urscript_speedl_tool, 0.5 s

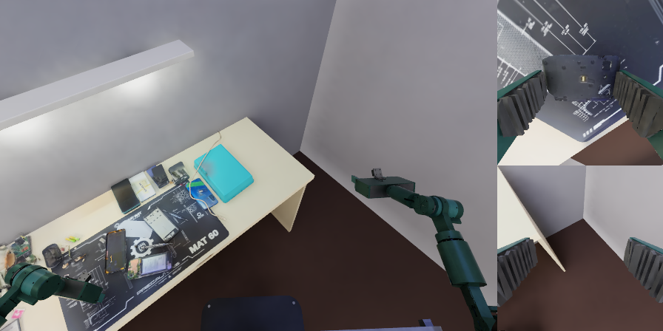R 437 763 506, -4 67 74, 100 -1 6, 80. L -531 875 124, 0 100 -1, 99 0 -16, 62. Base. Camera 922, -1 80 60, 100 1 0

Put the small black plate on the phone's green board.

speedl(in_tool([0.000, 0.000, 0.000, 0.00, 0.00, 0.00]), a=5) # right
rq_move(0) # right
speedl(in_tool([0.112, 0.086, -0.039, 0.00, 0.00, 1.30]), a=5) # left
rq_move(69) # left
set_base([0.000, 0.000, 0.000])
